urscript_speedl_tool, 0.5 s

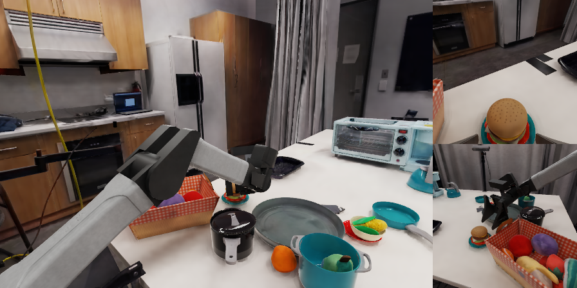R 64 355 710, -24 30 92, 97 1 25, 74. Camera 423, -1 26 96, 100 4 0

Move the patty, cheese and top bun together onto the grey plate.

speedl(in_tool([-0.006, -0.003, 0.026, -0.04, 0.00, 0.01]), a=5)
rq_move(1)
